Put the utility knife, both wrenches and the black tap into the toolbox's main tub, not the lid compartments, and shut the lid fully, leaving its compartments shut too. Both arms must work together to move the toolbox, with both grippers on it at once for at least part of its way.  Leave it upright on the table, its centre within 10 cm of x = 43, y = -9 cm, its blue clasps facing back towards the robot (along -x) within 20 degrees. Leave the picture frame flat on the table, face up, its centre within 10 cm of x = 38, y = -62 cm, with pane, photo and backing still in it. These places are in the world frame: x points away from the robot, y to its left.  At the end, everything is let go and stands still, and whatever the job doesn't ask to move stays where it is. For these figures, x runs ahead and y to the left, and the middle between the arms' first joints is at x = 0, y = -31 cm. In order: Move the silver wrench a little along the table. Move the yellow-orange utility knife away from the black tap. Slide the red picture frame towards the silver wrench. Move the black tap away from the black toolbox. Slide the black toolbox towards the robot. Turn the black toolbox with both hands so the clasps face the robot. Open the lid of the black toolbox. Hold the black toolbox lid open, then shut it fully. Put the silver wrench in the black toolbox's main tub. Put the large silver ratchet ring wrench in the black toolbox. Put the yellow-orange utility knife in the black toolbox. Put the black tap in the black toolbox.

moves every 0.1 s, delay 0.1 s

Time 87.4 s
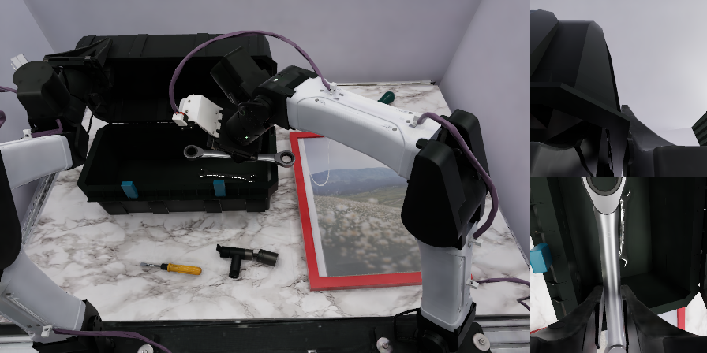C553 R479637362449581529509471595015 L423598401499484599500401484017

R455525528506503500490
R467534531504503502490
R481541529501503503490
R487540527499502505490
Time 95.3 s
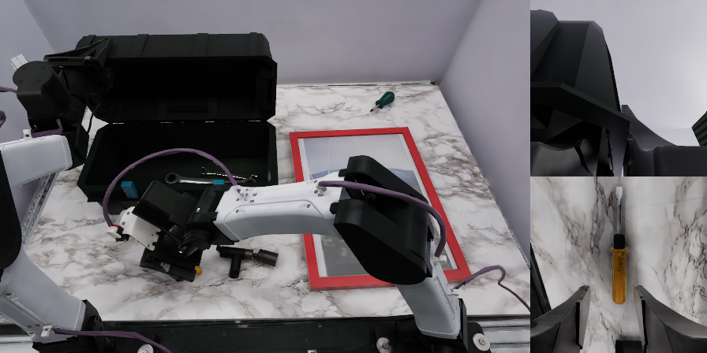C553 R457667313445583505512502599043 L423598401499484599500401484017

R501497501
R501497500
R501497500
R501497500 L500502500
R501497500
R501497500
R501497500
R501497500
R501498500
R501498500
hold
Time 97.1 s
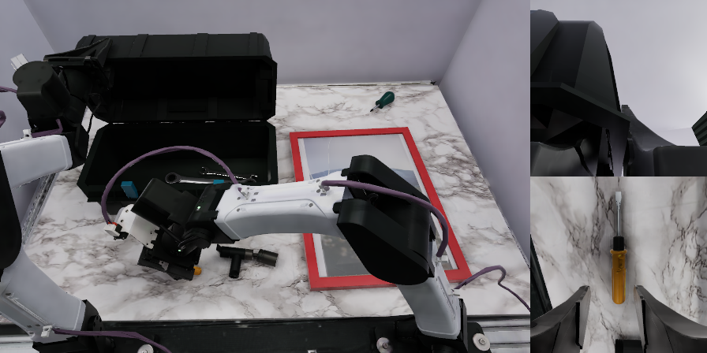C553 R456665313443582506512501599043 L423598401499484599500401484017

R501537502500501499500
R506543499499500496500
R507541499498500494500
R506537499498500494500
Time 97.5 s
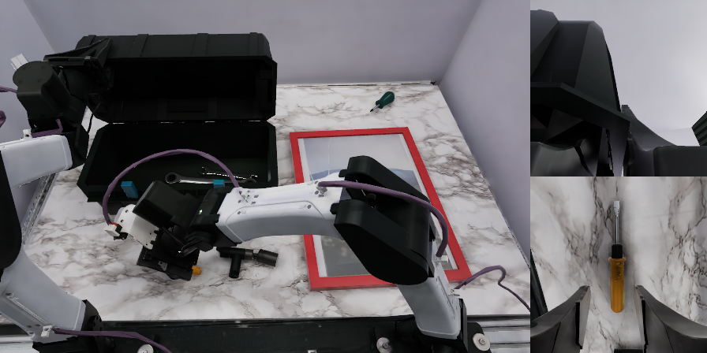C553 R455667313441580507512501599043 L423598401499484599500401484017

R506534499498500495500
R506530498499500495500
R505529498499500496500 L499502500
R506527498499500495500
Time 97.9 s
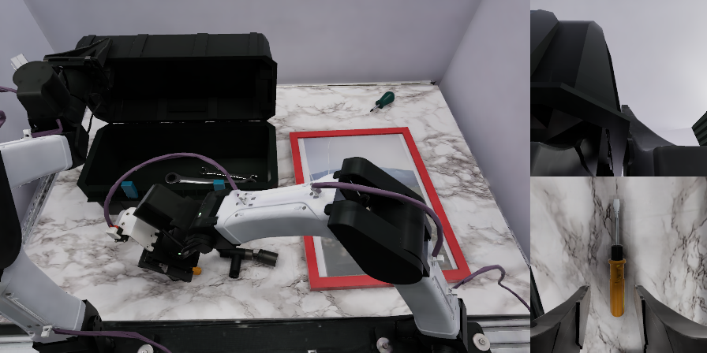C553 R455671313442581506512501599043 L423598401499484599500401484017

R506520499499500496500
R503508500
hold
hold
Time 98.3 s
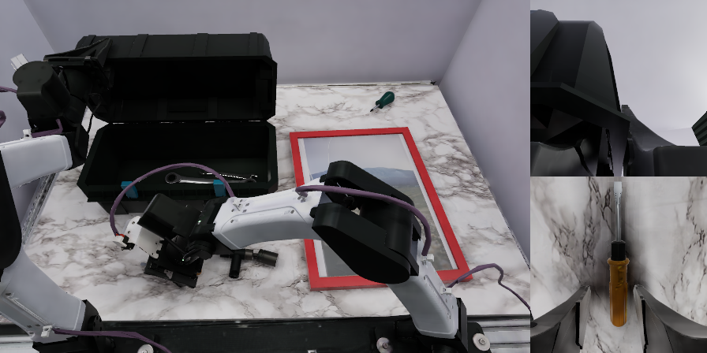C553 R457676313445583505512502599043 L423598401499484599500401484017

hold
R501499500500500500460
R501499500500500500460
R501499500500500500472
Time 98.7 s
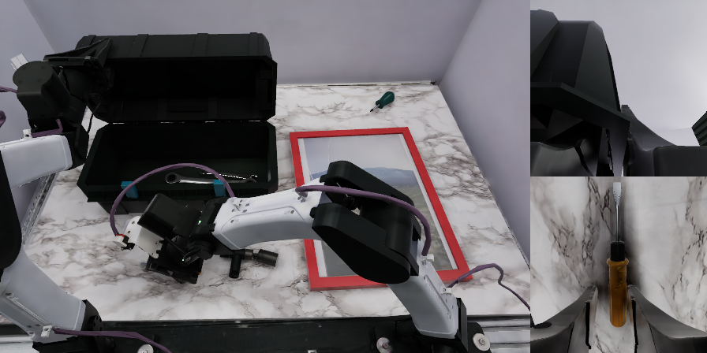C553 R457676313445583506512501599017 L423598401499484599500401484017

R501498499500500500485
R500498499500500500484
R500499499500500500484
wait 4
R504494498499500498490
R508490497498500497490
R511472498499500496490
R514454498499500494490
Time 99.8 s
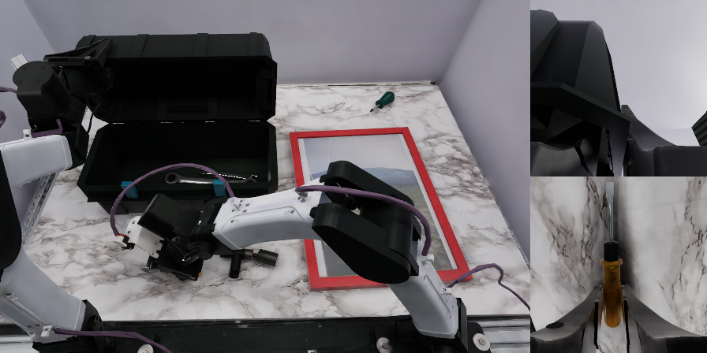C553 R458676313446584506512501599017 L423598401499484599500401484017

R520431500503500495490
R521410504507499499490
R525397507510499502490
R528395508512497502490
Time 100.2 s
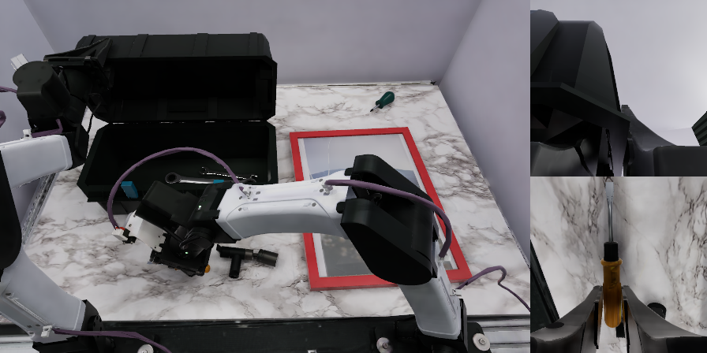C553 R465660312452587507512499599017 L423598401499484599500401484017

R521403522514496503490
R517414535516495503490
R506438558517496505490 L500502500
R498456574517496506490
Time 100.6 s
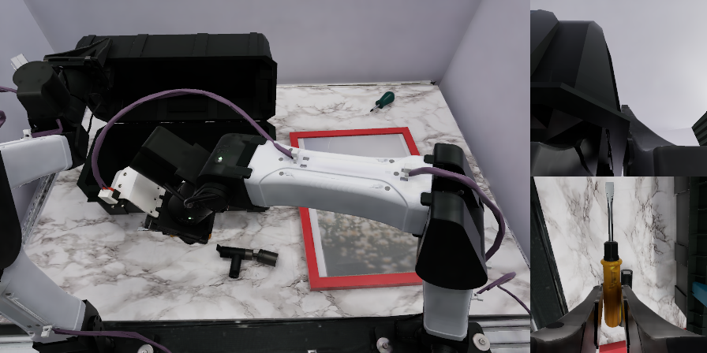C553 R467634320445582516510488599017 L423598401499484599500401484017

R490474582517496506490
R481488584516495506490
R476501581515495505490 L500502500
R471503579514494507490
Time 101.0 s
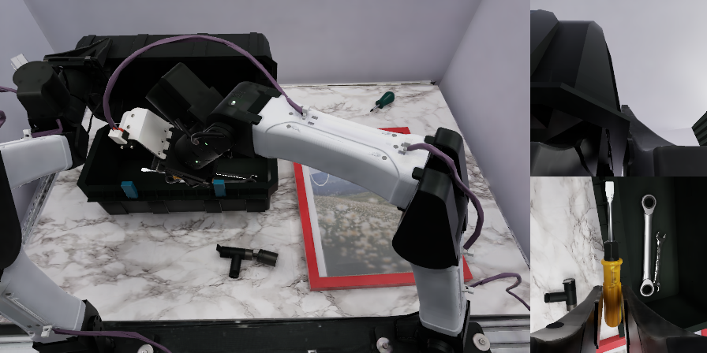C553 R466630346443577528512475596017 L423598401499484599500401484017

R471509569513495509490 L500502500
R472515560511495510490
R478528543508496509490
R479538533506496508490
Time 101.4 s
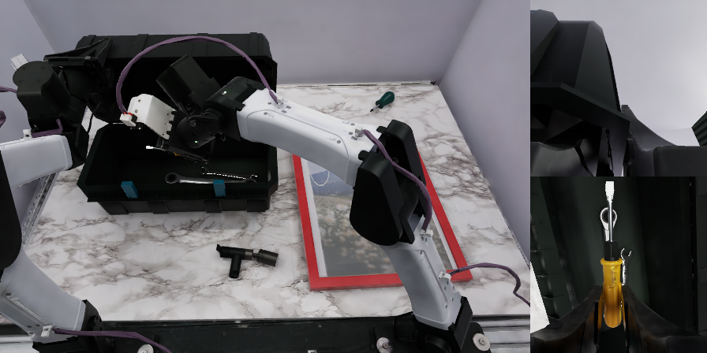C553 R461639365440573532513469594017 L423598401499484599500401484017

R483546526503496506490
R486553523500496505490
R489554523497496504490 L499502500
R492553521495497504490 L499502500
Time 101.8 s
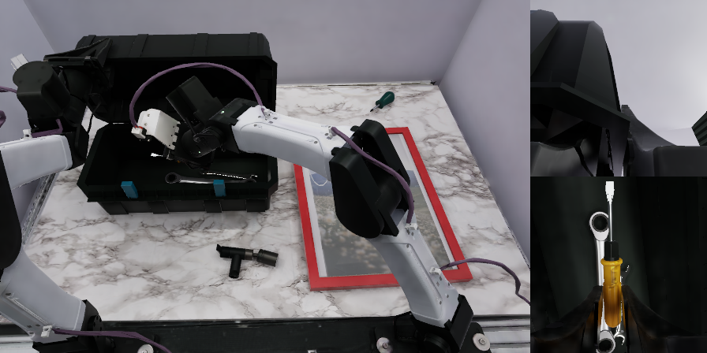C553 R459656370439573530512471595017 L423598401499484599500401484017

R493543517494497504490
R493532514495498505490
R491518509497498505490
R489508508500498506490
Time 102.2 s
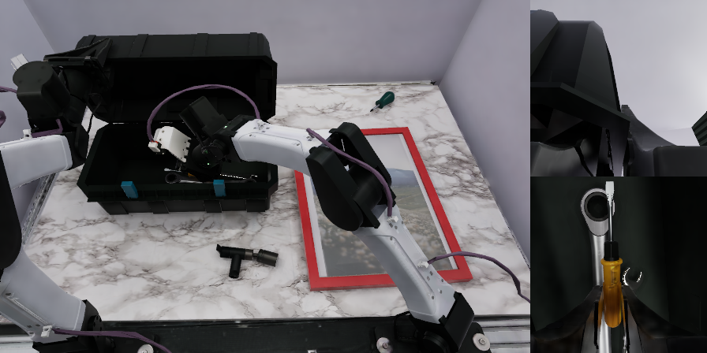C553 R461671374440576525512477597017 L423598401499484599500401484017

R489505505501498505490
R490505504501498504490
R492505503500498503490
R494505502
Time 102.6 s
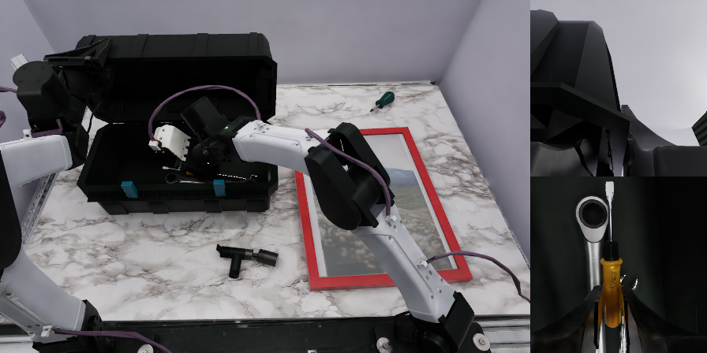C553 R460671375438574526512477596017 L423598401499484599500401484017

R494505502
R494505502
R495505501
R497505501 L500502500
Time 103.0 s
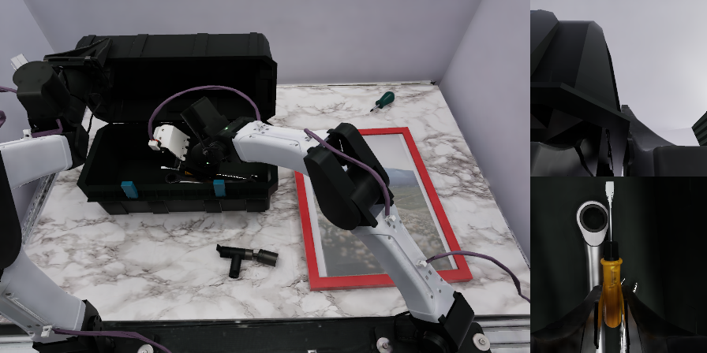C553 R458671375436573525512477597017 L423598401499484599500401484017

R500505500
R501505499
R502505499
R503505499
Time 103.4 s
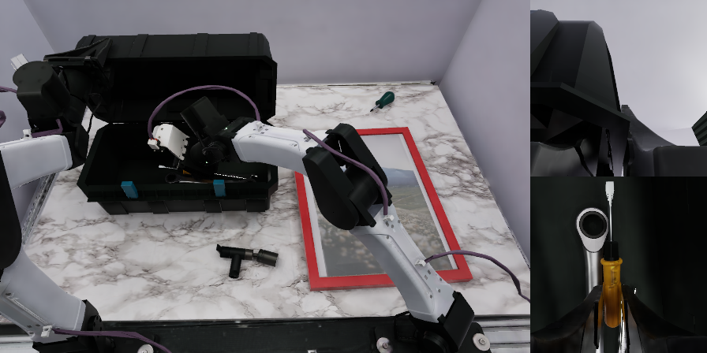C553 R457671376435572525511477597017 L423598401499484599500401484017

R503505498
R504505498
R504505498
R504505498499501498534
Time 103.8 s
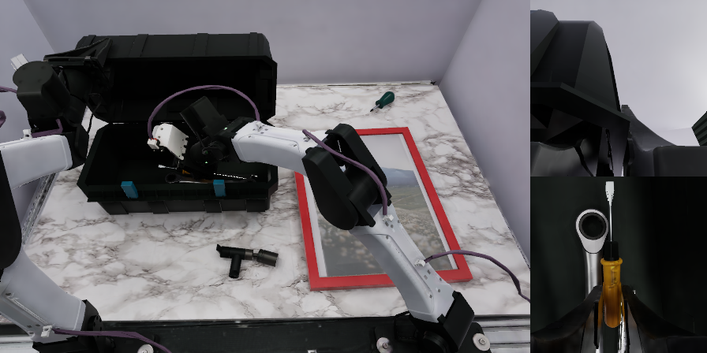C553 R457671376435572525511477597017 L423598401499484599500401484017

R504505498499501498534 L499502500
R504505498499501498531
R500500500500500500500
R500500500
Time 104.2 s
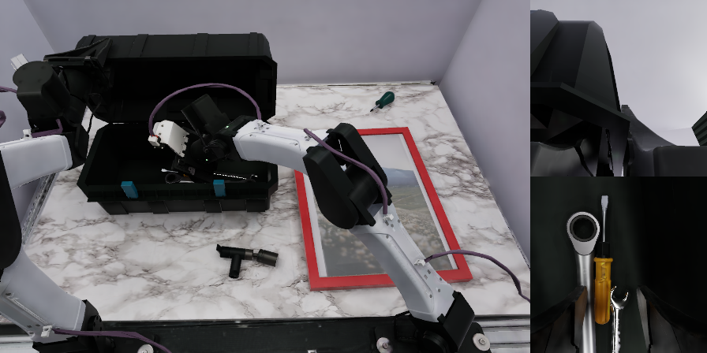C553 R457670378434570526512475596049 L423598401499484599500401484017

hold
R498500498
R500494499
R502488499500501498500
R503472489504501497500
R504456480507501496500
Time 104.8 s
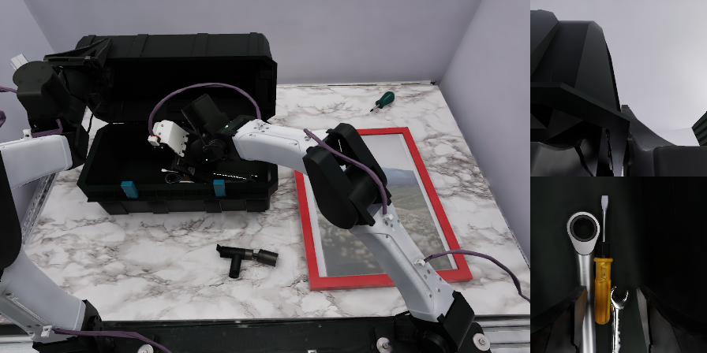C553 R457670378434571526512476596050 L423598401499484599500401484017

R506435470506501496500
R506414459503500496500
R503394454500500501500
R503383452497501506500
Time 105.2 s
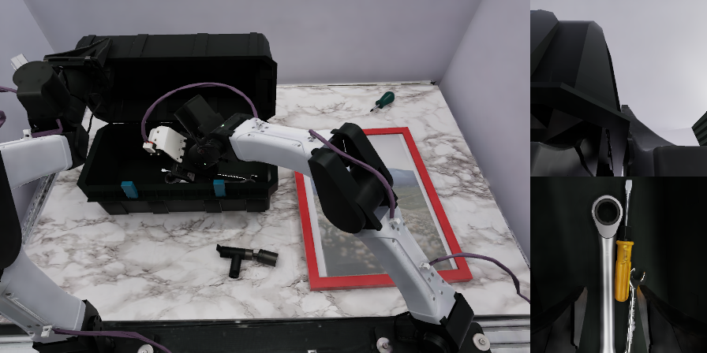C553 R460665369441577524509477597050 L423598401499484599500401484017

R514397445492504506500
R525419430486504503500
R534443420483503500500 L499502500
R539462416481502497500
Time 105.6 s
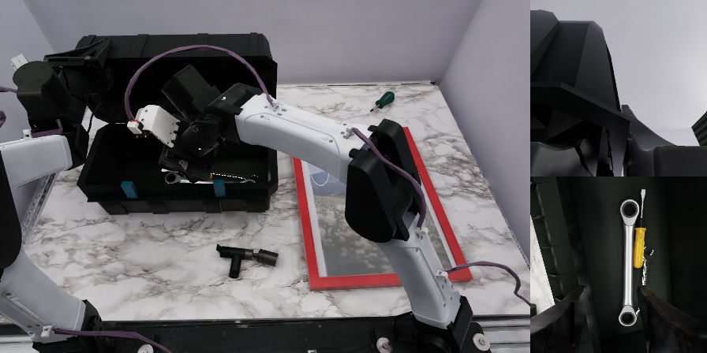C553 R465641353442579518512486598050 L423598401499484599500401484017

R545472421484501498500
R547474428488501500500
R551476440495500505500
R550475450502500509500
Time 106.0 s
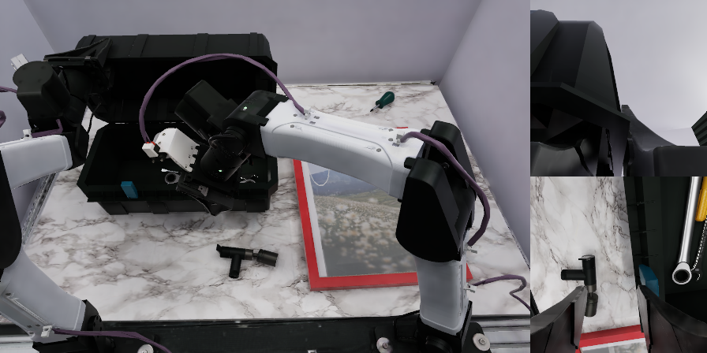C553 R482641332451587505512501599050 L423598401499484599500401484017

R536491467505500512500
R518506481507500513500 L499502500
R499523494506500513500
R491535500506500511500
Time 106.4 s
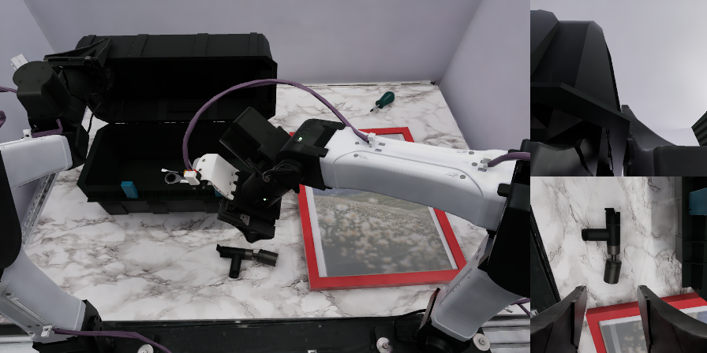C553 R496648322449586505513501599050 L423598401499484599500401484017

R488536502505500511500
R486535503505500510500 L499502500
R489528502503500508500 L500502500
R493521500502500505500
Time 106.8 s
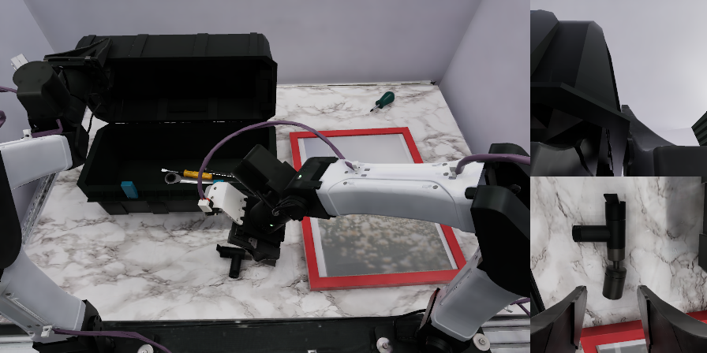C553 R497664321450586505513502599050 L423598401499484599500401484017

R492505500502500506500
R490494502503500507500
R490490502503500507500 L499502500
R491490501503500507500 L499502500
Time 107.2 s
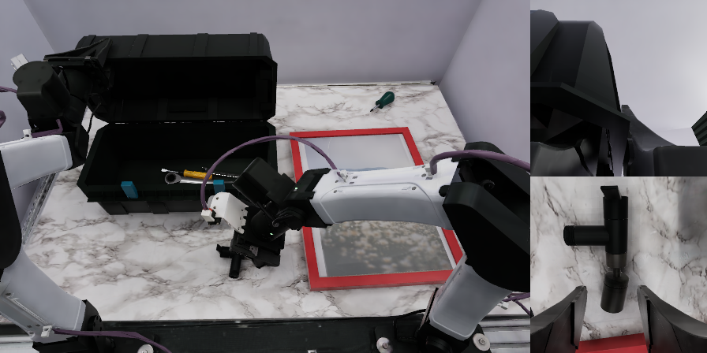C553 R497668321449586505513502599050 L423598401499484599500401484017

R493491500502500506500
R493491499502500505500
R494491499502500505500
R495490499502500504500 L499502500
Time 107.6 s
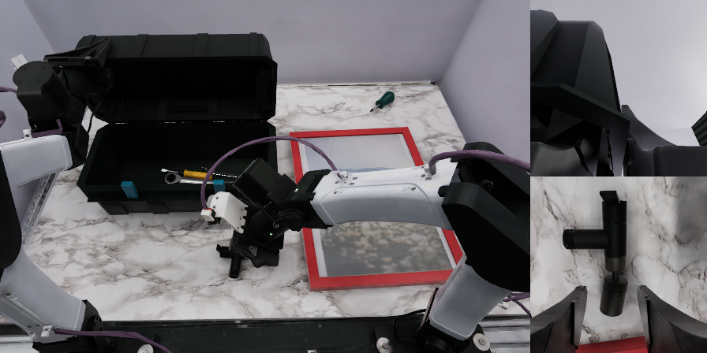C553 R496668321448585506513501599050 L423598401499484599500401484017

R496491499501499504500
R497491499501499503500
R498494500
R500498500
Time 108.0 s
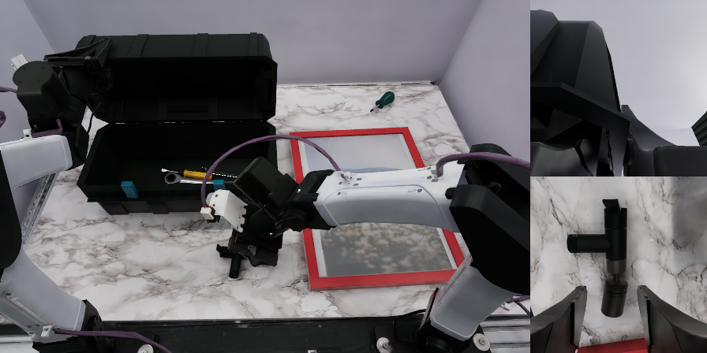C553 R495665321445583506513501599050 L423598401499484599500401484017

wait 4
R498507502501499500500
R496513504502498501500
R497522505
R498531506501497499500
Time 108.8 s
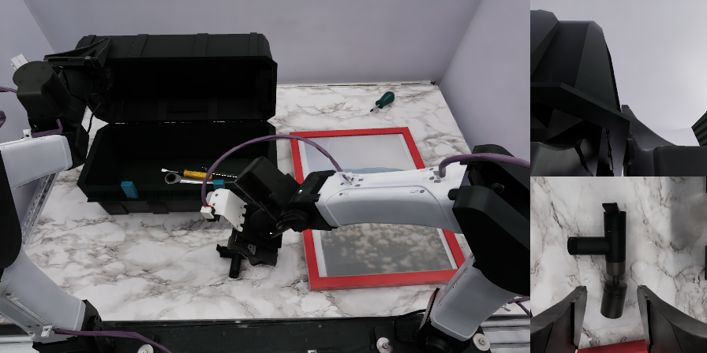C553 R494666321443582507512500599050 L423598401499484599500401484017

R501533504499498497500
R503531503499498496500
R503520503 L499502500
R502512504
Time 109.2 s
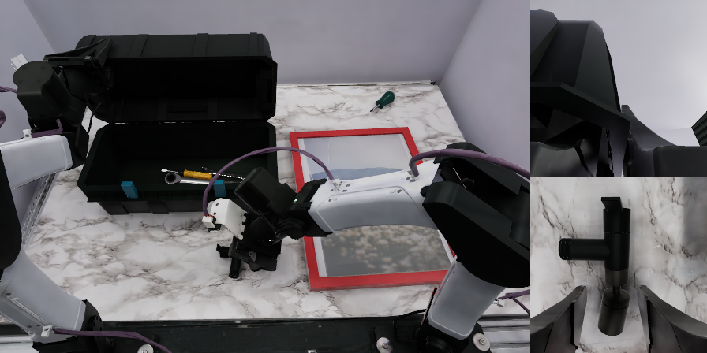C553 R495674321445583505511501599050 L423598401499484599500401484017

R501509505
R502509504
R503509504
R503509503
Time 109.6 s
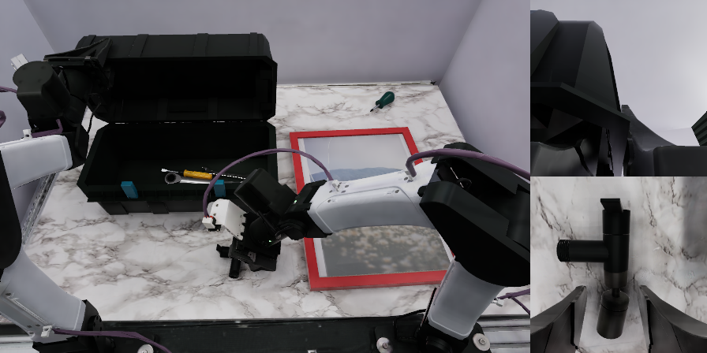C553 R494674321444583506510500599050 L423598401499484599500401484017

R503509502 L500502500
R502506502 L499502500
R501503502
R501500502
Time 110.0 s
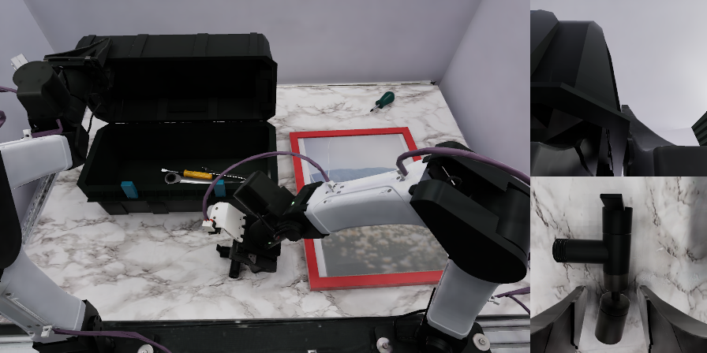C553 R495676321446584505509500600050 L423598401499484599500401484017

hold
L499502500
hold
hold
R500499500500501500460
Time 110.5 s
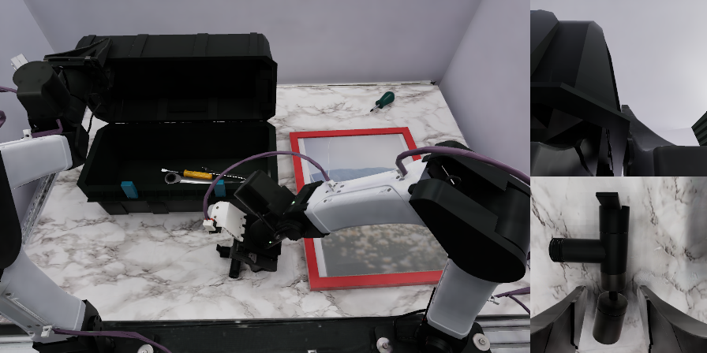C553 R495676321446584505509500600050 L423598401499484599500401484017

R500499500500501500460 L499502500
R500500500499501500463
R500499500499500500474
R500499500499500500474
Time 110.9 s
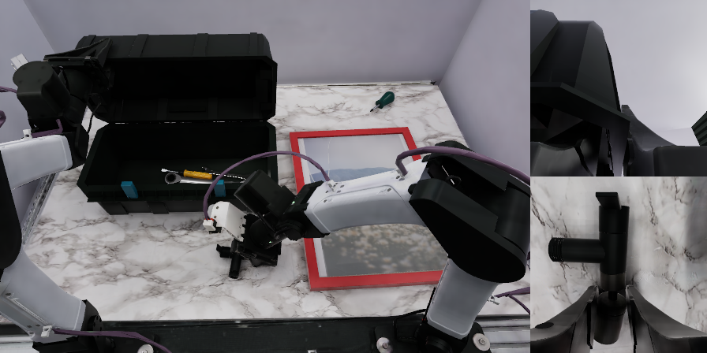C553 R495676321446584505509500600027 L423598401499484599500401484017

R500500499499500500474 L499502500
R499499499
R499500499
R499500499 L499502500
hold
R504495497498500498490
R508490494497500496490
R510473493497500495490
R512455494498501494490 L499502500
R509430497503501495490 L499502500
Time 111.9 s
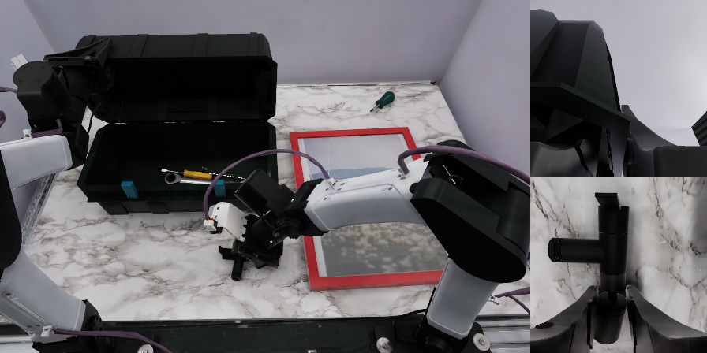C553 R497675320450586501509504600027 L423598401499484599500401484017

R503409503509501499490
R497398510514500501490
R497399510516499501490
R493413526517499500490 L499502500
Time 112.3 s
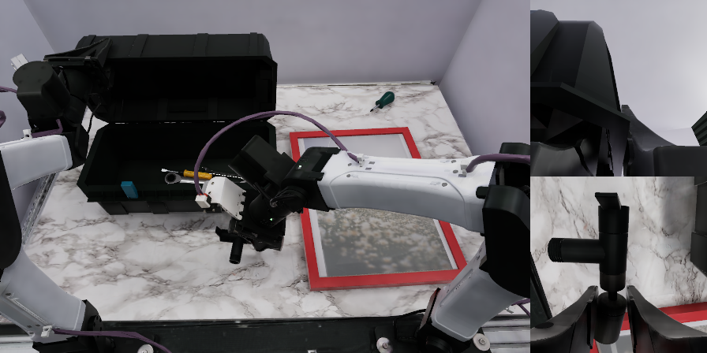C553 R496648322449586508510497599027 L423598401499484599500401484017

R490425542519499499490 L499502500
R486449564520500499490
R481472579520501498490 L499502500
R483493588519502497490
